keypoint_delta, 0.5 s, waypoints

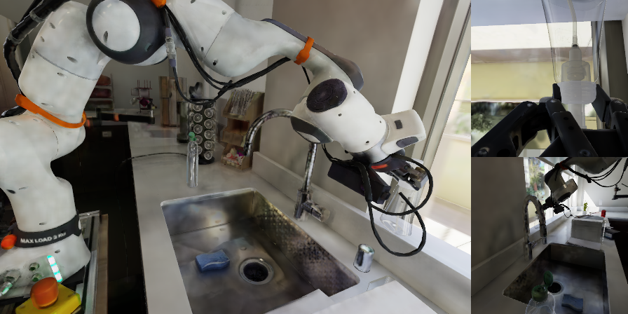R 425 203 507, 79 55 27, -32 -1 95, 38. Camera 455, 2 31 95, 100 -6 0

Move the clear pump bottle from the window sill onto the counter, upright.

R489491501489497538512498467
